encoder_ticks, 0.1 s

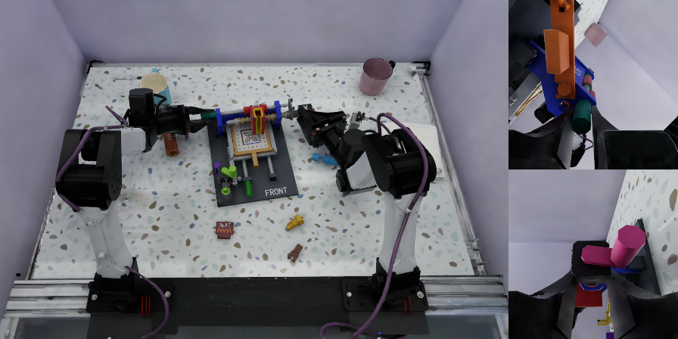R joints 12 124 43 81 -13 90, 471 -130 98, 91 42 -2, -2 -1 -100, 36. L joints -3 116 63 19 50 -103, 457 127 117, 49 -80 -35, 68 10 72, 18. Camera -168 10 949, 48 0 -88, -1 -100 0
2180,3459,2533,2964,1897,3070,36,2008,3364,2766,2268,2620,879,18

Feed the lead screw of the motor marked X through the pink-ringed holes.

2169,3473,2558,2954,1890,3069,0,2008,3364,2766,2268,2620,879,0
